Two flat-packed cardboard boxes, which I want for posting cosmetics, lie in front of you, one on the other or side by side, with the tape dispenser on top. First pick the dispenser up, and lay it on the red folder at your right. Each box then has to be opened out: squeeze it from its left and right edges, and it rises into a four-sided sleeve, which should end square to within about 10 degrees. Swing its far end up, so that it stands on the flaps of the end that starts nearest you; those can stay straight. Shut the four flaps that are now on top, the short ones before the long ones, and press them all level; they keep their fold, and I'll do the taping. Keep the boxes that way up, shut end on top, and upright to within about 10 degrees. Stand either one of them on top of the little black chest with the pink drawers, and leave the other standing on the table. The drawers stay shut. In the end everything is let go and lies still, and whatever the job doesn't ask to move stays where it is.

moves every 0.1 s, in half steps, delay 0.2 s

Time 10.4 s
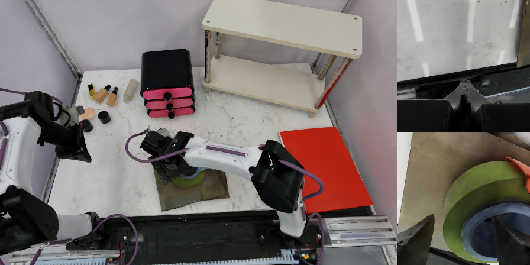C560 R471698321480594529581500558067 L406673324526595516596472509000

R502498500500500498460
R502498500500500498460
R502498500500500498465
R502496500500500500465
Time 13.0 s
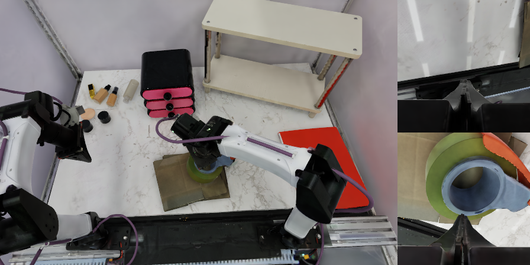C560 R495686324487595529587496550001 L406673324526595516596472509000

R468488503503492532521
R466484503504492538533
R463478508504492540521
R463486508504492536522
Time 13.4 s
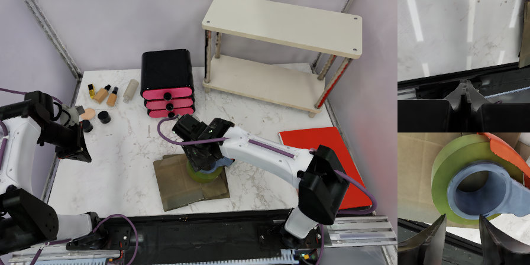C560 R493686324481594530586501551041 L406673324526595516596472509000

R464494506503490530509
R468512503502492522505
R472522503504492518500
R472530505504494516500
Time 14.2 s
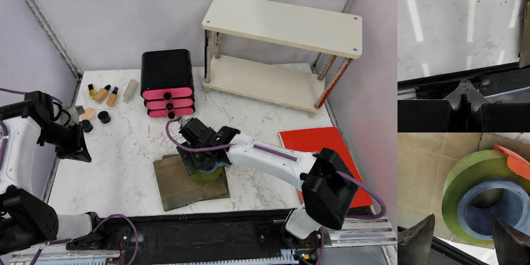C560 R489691325467589531585513552066 L406673324526595516596472509000

R480522500499496508500
R482524498499496508500
R484526498499496506500
R482526498499494506500
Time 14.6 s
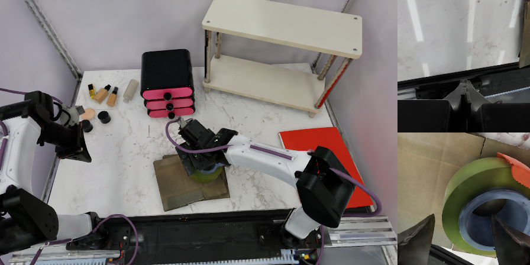C560 R488694326466588532584513552066 L406673324526595516596472509000

R482524498499494506500
R483520496499494506500
R485514495499496506500
R485510495499496506500
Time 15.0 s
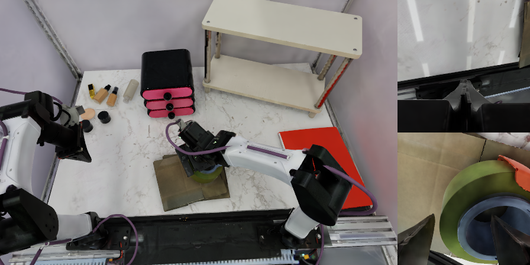C560 R487697327466588532584513552066 L406673324526595516596472509000

R485508493499496506500
R487508493499494506500
R489508493496494504500
R489508493496496504500
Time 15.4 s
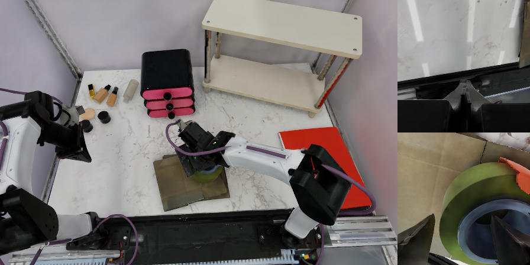C560 R487698327465588533584514552066 L406673324526595516596472509000

R491504495
R494500497
R498498498
hold
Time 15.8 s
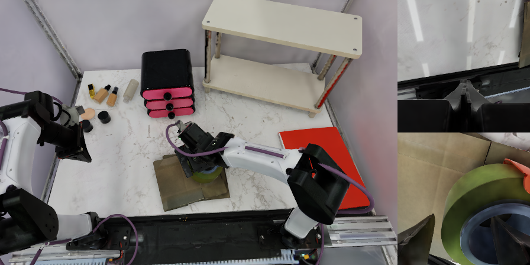C560 R486699327464588531584515553066 L406673324526595516596472509000

hold
hold
hold
R504502500502500498460
R508504497502498496460
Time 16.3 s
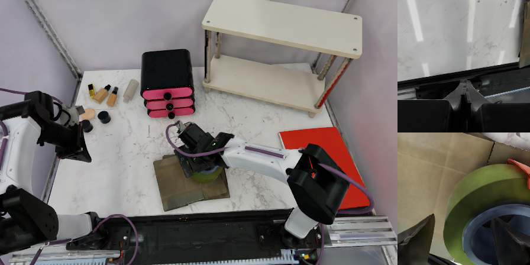C560 R485699326463588531583516553066 L406673324526595516596472509000

R508492497501498490460
R508476497500500482464
R508464497499500474464
R506452501501500470464
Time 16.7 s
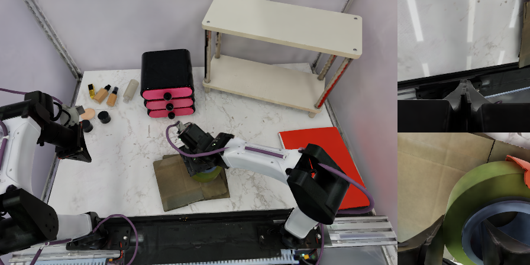C560 R485699326464588530583516554037 L406673324526595516596472509000

R519446510503504472490
R536444519506506475490
R569456523506510479490
R593468525506512483490
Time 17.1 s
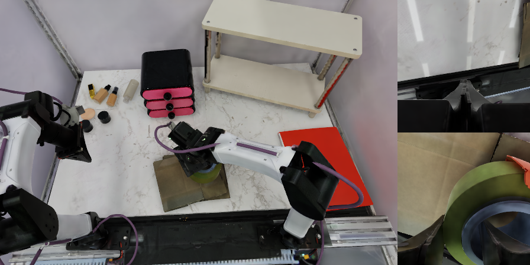C560 R485695324473593526583509555037 L406673324526595516596472509000

R591472527509512487490
R601470528511512491490
R601466528512510495490
R599470526512508497490
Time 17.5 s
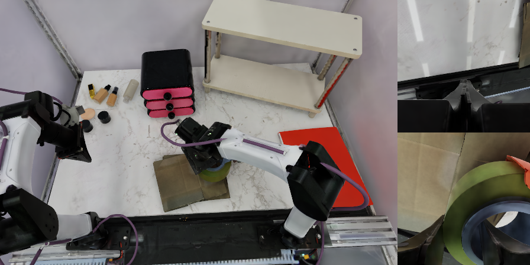C560 R494695325481595525586504552037 L406673324526595516596472509000

R603472528512508497490
R601474526510508499490
R595476523508506499490
R593478523508504499490
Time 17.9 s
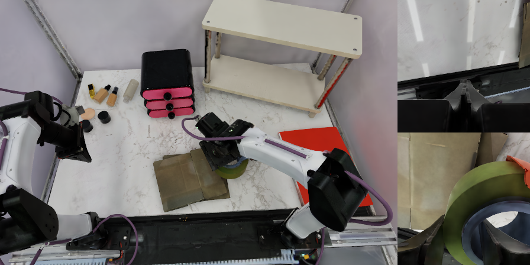C560 R509694327484595527589501546037 L406673324526595516596472509000

R593478523508504499490
R590480519508502499490
R592480519508504499490
R594480519508502499490
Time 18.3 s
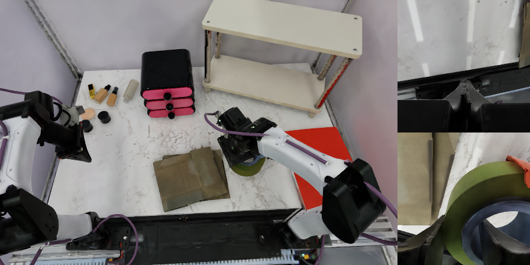C560 R523693330486595529591501541037 L406673324526595516596472509000

R590482517506502499490
R592484517506502499490
R592484515506502499490
R590484513
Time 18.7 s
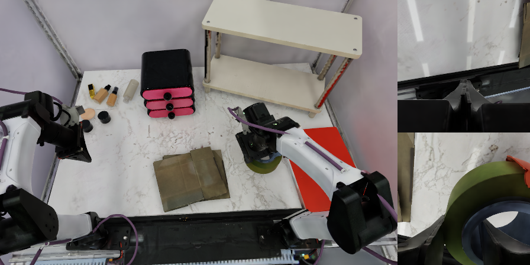C560 R537693333487594530593501537037 L406673324526595516596472509000

R592484513506500497490
R592482513506500497490
R590484513
R590484513506500497490
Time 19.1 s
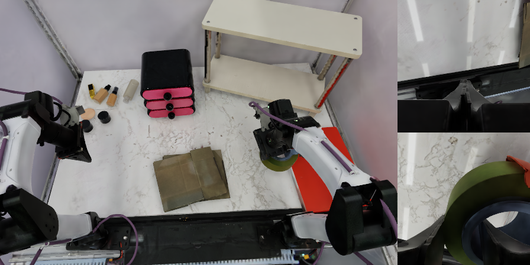C560 R551693335488594531595501532037 L406673324526595516596472509000

R590484513506500497490
R586484518504500498490
R588492519
R589496525506498497490
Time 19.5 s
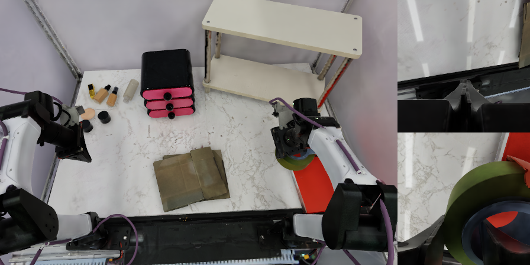C560 R565694336490594532596501527037 L406673324526595516596472509000

R573488529508496497490
R563494532512496497490
R554496539514494497490
R550502539516494496490
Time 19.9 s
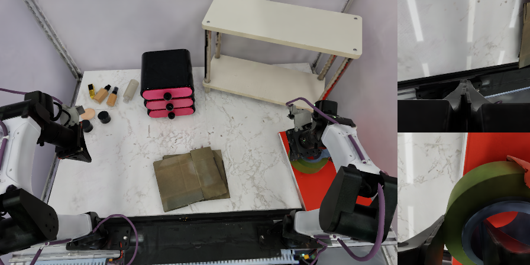C560 R577697335490595528597503524037 L406673324526595516596472509000

R540494534514496497490
R533496531514496495490
R525498528512496497490
R525502526512496497490
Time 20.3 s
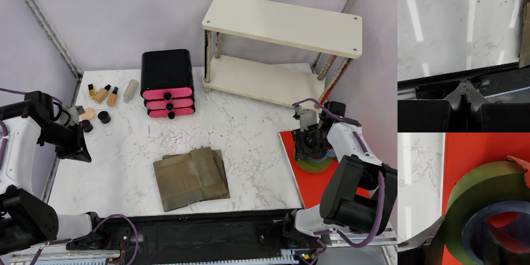C560 R582700337489595529597503525037 L406673324526595516596472509000

R524506522510498497490
R518506518508498497490
R514508515508500497490
R512510515508500497490
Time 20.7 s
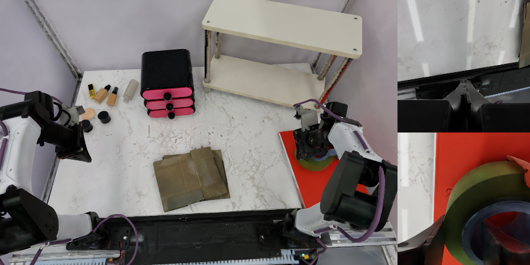C560 R584702339490595531596502527037 L406673324526595516596472509000

R511516513506500497490
R511516511
R511514509
R511514505
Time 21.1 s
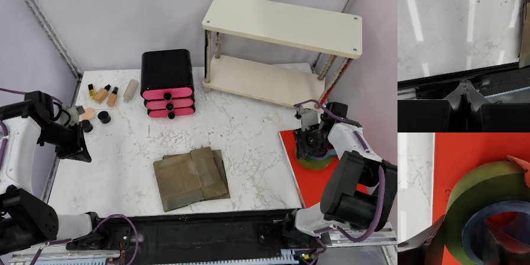C560 R585702340490594533596501527037 L406673324526595516596472509000

R511514505
R510514503
R510514503
R510514503
R510514503
R508510503502500500524
R506506503502500500524
R506504503502500500526
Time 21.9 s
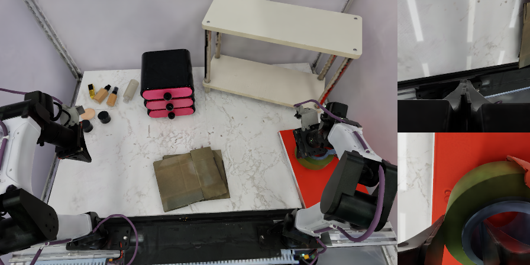C560 R585703340490594533596501527037 L406673324526595516596472509000

R504498502500500500506
R502482500
R502470500
R502442500
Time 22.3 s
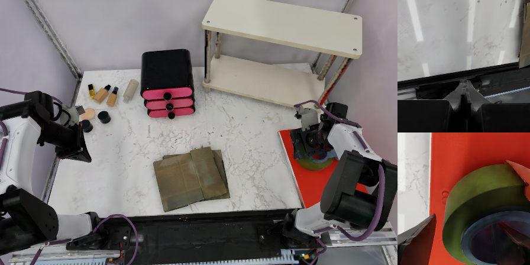C560 R585703341490594534596500527063 L406673324526595516596472509000

R504416500
R500398500
R495392492
R472408481498500502493
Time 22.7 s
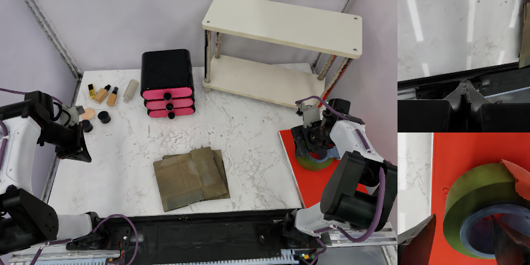C560 R586698342491593534596500527063 L406673324526595516596472509000

R453424475494502503493
R426452467492504503485
R414472464490508501489
R428482467492512499492
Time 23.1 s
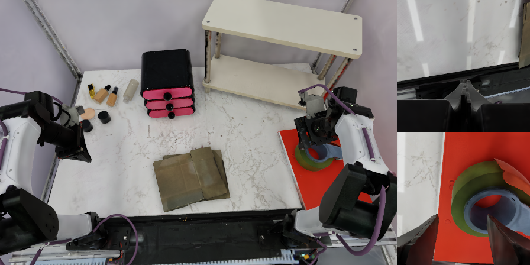C560 R582686342490593536596499529055 L406673324526595516596472509000

R432502463492516499490
R435518456488520497491
R429526457488520497493
R424524465491520495490
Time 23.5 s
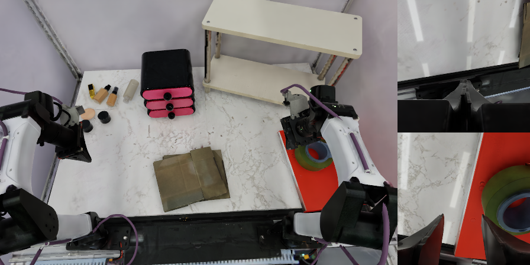C560 R569684339490593534595499531041 L406673324526595516596472509000

R427522471493524495490
R429522475495526494493
R456512484500524496500
R458514486500524496490
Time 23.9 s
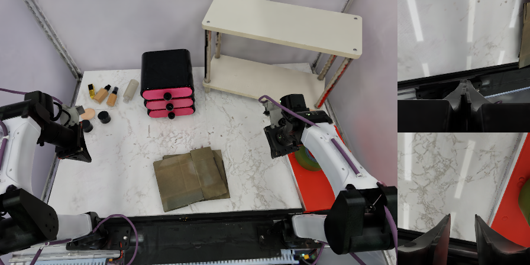C560 R555689333491596528596500530028 L406673324526595516596472509000

R452516485499524494490
R438522480497524492493
R450520483495518494500
R454524484495522494491
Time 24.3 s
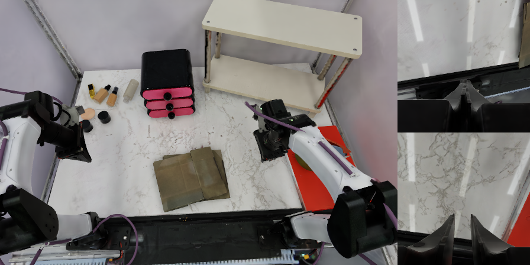C560 R545691330494596527597499525018 L406673324526595516596472509000

R452526485495524492491
R444528481495522490494
R450524483495518492500
R463516492499520494491
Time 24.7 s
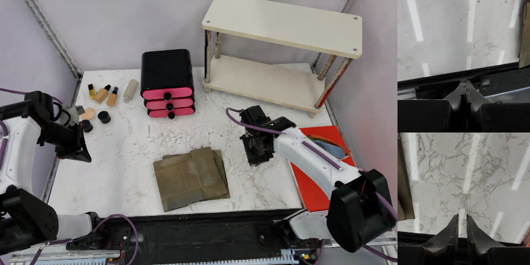C560 R535695327496597524598499522009 L406673324526595516596472509000

R472508501502522496491
R470506503503518494500
R470504501501514494500
R475498507504514496500
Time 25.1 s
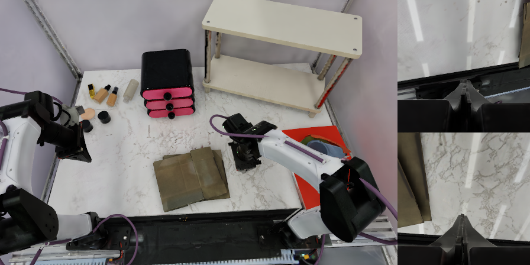C560 R528699323499598520598497518000 L406673324526595516596472509000

R479492512506514497500
R483492514506512497500
R483494512506510495500
R485494510506510495500
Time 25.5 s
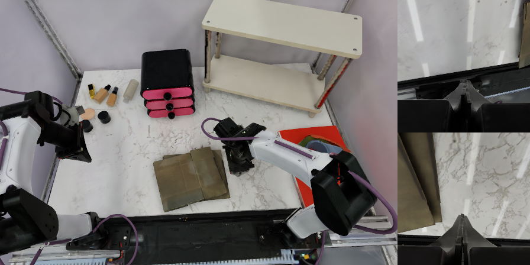C560 R523701322500598519599497515000 L406673324526595516596472509000

R485494510506510495500
R491490513506508497500
R495490515506508497500
R500488516506508497500
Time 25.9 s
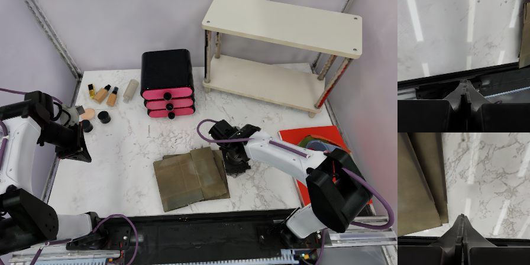C560 R521702321501598518599496514000 L406673324526595516596472509000

R500488516506506495500
R500488516506506495500
R501488514506506495500
R503490510504506496500
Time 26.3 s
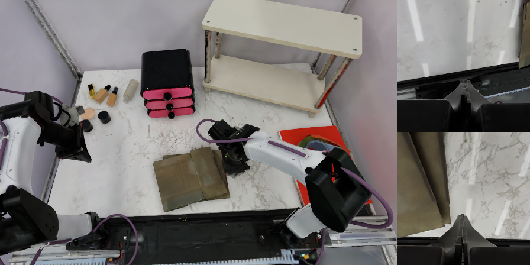C560 R520702321501598519599496513000 L406673324526595516596472509000

R506494501
R508498497
R506500495
R504502496
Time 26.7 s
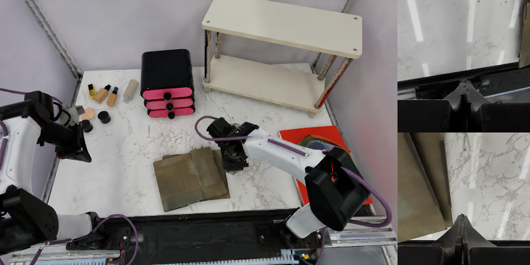C560 R520701323502598521599495511000 L406673324526595516596472509000

hold
hold
hold
hold
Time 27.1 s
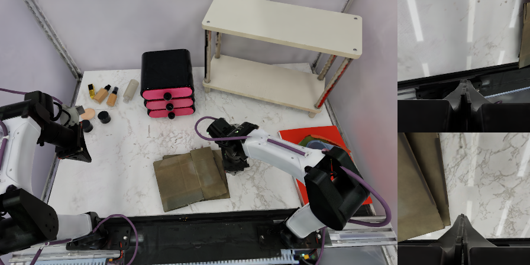C560 R521701323504598520599494510000 L406673324526595516596472509000

R500526500
R500552500
R502568500
R504578498
R500562502
R495546507504498504500
R489534507505498506500
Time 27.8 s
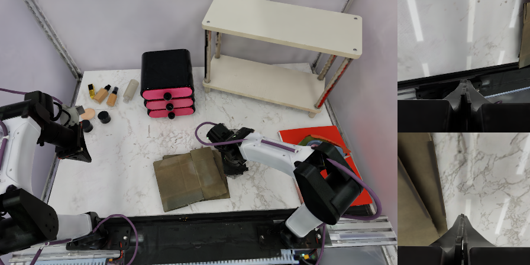C560 R521709322505598519599493510000 L406673324526595516596472509000

R484530504504498504500
R472524499502498504500 L500502500
R461520496 L500504500
R444512500500500504500 L500516498
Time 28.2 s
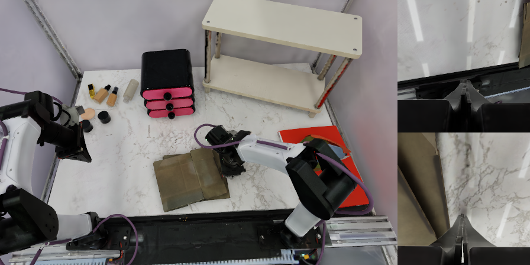C560 R519713323504598520599494511000 L406673324526595516596472509000

R430510503 L501528494498498500500
R418508502498500504500 L501540494
R413510499496500504500 L500542496
R500500500500500500500 L500500500500500500500
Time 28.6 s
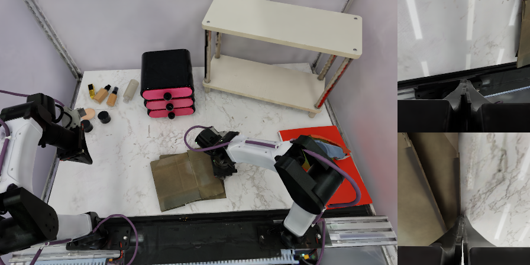C560 R511714324503598521599494513000 L406676323527595514595472510000

R500500500 L500500500500500500500
R523502494 L498490504
R520502494
R516502496
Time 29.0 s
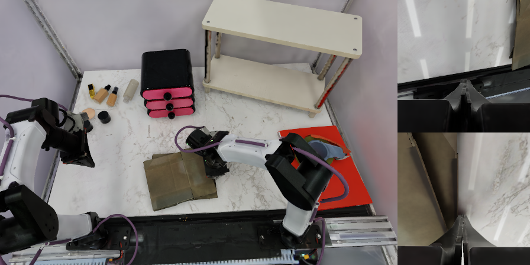C560 R506714324503598521599494515000 L407679322527595513595472510000

R516502496
R506500495498502500500 L500498500
R496498496494504503500 L500500500
R475498494494502501500 L500510500
R457498494494502501500 L500520500502498502500
R435498494494500503500 L500532498
R429500489492500503500 L500540496502496502500
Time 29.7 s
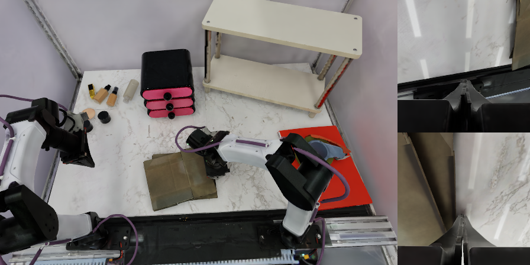C560 R506713324504598521599494514000 L407679322527595513595472510000

R426502487492500503500 L498540498506496503500
R426502487492500501500 L496538502508496503500
R426502487492500501500 L494538505510494503500
R426502485490500501500 L492538505511494505500
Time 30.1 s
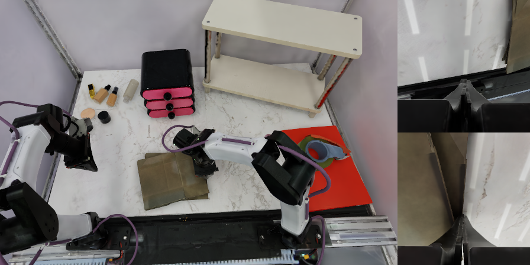C560 R496713324503598520599494515000 L407685320528595511595471511000

R428500485490500501500 L494538505509494505500
R430500483490500501500 L497538506509496505500
R444500483490500501500 L495530507508496503500
R456498484490500501500 L497526506508496503500
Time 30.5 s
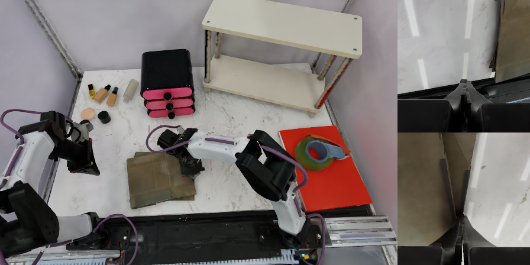C560 R484713325503598519598494516000 L407691320527596513595472513000

R479498492490500499500 L497516506508498503500
R492494501490500499500 L497508506506498503500
R501496514490500499500 L497504506506498503500
R502498524490498501500 L498502504
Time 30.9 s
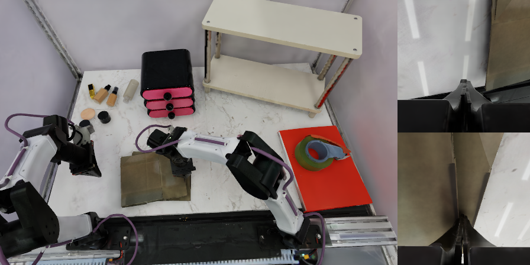C560 R478712324503598518598494517000 L407695320526595515595472514000

R503502528492498501500
R505508528492496499500
R504512520492496499500
R501512514492494499500
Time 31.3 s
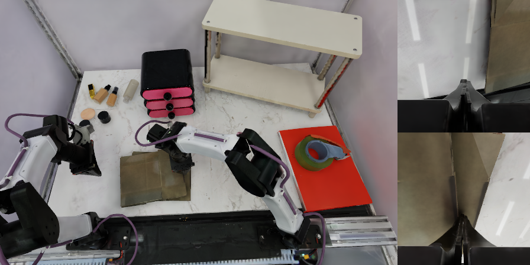C560 R477711328502598517599495516000 L406695321525595516595473514000

R503510508492494499500
R500512504494496501500
R502518502494496501500
R502522500494496501500
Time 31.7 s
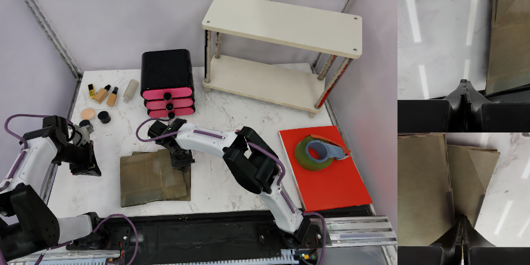C560 R477712331503599516598494517000 L406695321524595517595473514000

R502524500494496501500
R502524500494498501500
R502524500494498501500
R502524500494498501500
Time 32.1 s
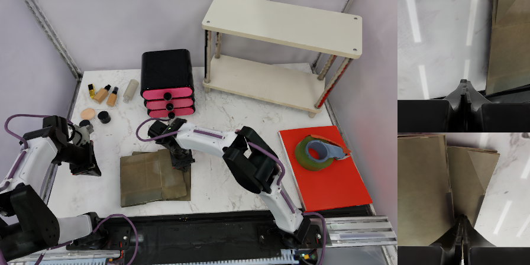C560 R477713331503599516598494518000 L406695321524595518595473514000

R502524500494498501500
R502524500494498501500
R502522500494498499500
R502522500
R502522500
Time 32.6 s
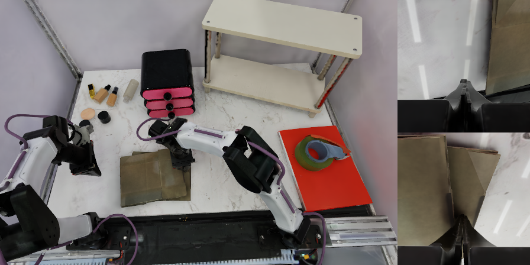C560 R477713331502599515598495518000 L406695321524595518595473514000

R502522500
R502520500
R508522497498502496500 L516522498498502502500
R514522497496504496500 L532544499496504504500
R518522494496506496500 L542558502497504508500
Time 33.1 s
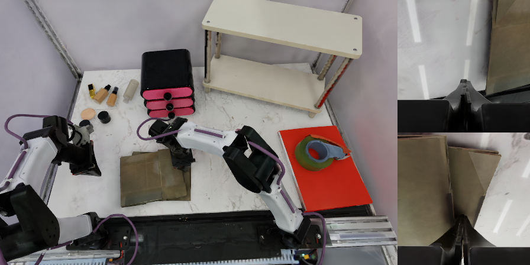C560 R477713331502599514598495519000 L406695321524595517595473514000

R521522492495506494500 L539558512501502512500
R523524492495506494500 L526550522503496514500
R523526492497506492500 L518548524504494516500
R521528490495506492500 L518536524503492512500
